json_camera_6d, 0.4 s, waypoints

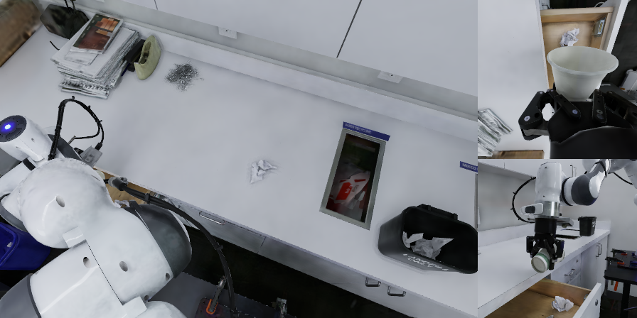R -520 64 865, -11 37 92, -40 83 -39, 69. Camera 867, -1 -43 -90
{"arm": {"position": [-0.520, 0.064, 0.865], "rotation": [0.908, 0.416, -0.057, -0.404, 0.829, -0.387], "gripper": 0.069}}

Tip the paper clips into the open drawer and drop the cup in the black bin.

{"arm": {"position": [-0.458, 0.059, 0.854], "rotation": [0.915, 0.403, -0.009, -0.373, 0.839, -0.395], "gripper": 0.069}}
